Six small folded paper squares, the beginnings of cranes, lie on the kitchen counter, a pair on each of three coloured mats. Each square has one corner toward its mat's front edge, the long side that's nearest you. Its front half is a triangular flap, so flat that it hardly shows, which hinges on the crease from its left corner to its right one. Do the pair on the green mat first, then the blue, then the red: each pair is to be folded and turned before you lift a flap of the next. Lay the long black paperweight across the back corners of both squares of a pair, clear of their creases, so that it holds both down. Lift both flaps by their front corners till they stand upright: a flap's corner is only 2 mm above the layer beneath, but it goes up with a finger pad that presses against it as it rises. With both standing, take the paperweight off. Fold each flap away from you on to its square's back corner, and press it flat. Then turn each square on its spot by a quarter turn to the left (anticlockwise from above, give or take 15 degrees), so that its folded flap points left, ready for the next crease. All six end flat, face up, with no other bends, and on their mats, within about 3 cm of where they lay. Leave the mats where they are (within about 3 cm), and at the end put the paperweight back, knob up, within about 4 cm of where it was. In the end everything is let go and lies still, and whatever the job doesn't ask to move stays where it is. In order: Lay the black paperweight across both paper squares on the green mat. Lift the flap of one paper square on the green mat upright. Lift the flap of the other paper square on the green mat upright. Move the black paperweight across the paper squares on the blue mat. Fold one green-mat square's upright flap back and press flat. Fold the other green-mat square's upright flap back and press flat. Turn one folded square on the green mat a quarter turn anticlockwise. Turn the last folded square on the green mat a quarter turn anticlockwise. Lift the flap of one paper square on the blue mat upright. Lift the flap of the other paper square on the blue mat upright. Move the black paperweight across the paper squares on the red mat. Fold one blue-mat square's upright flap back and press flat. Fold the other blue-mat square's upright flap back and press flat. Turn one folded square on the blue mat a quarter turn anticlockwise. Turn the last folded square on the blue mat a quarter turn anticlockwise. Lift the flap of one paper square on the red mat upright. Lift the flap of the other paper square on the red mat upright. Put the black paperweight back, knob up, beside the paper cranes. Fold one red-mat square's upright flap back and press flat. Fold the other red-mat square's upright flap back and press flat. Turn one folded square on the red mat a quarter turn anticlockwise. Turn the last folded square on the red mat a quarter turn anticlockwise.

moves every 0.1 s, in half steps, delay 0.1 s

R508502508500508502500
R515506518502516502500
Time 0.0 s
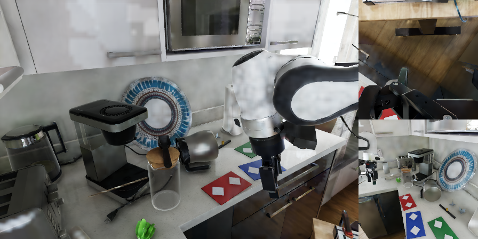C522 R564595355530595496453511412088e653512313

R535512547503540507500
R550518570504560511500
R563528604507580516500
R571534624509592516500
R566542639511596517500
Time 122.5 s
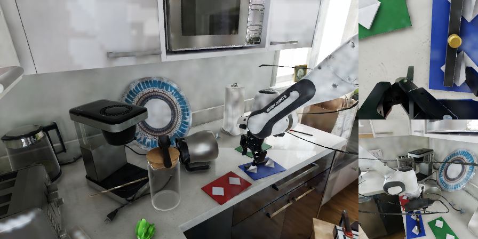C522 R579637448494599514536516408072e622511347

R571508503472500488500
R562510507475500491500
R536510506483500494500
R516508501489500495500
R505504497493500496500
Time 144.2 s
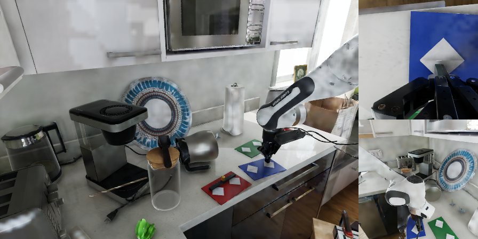C522 R602642452500600501409501459000e623513353

hold
R500480498500498500540
R500458500500500500540
R502460498500512500540
R504464499500524500540
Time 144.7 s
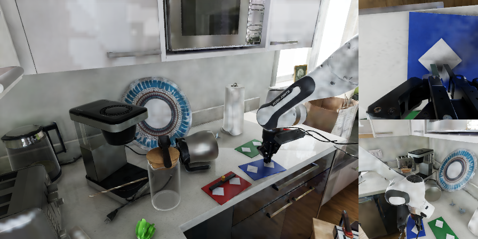C522 R602640451500600501409500459018e623512353

R507472495500556500540
R506482489498584500537
R507488485498604500527
R506490483498612500518
R507502487500594498509
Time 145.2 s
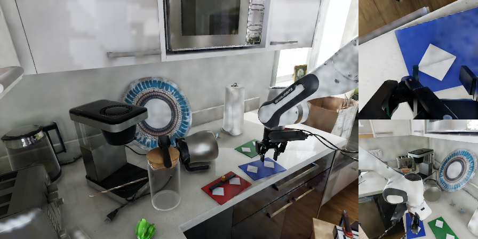C522 R602639449500600500400500497064e624512350

R506514491500574498500
R504520499502546498500
R505522507502526498500
R503514515504516499500
R502506519504510499500
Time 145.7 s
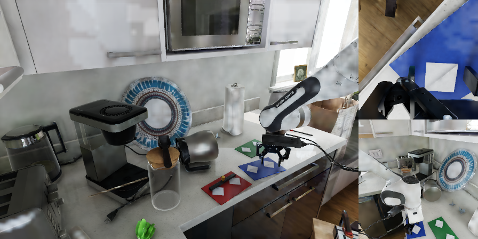C522 R603642445500600498405500531069e624511350

R501500523504508499500
R499498522504506499500
R499496522504506499500
R499498522504506499500
R500498518502506498500
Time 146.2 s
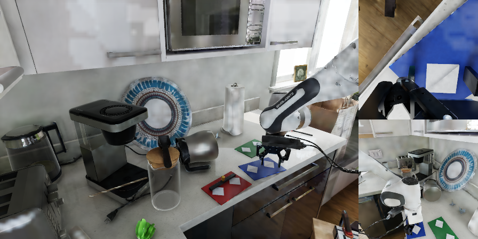C522 R603643446500600499406500533069e624512350

R500498516
R501498515
R502498511
R503500507
hold
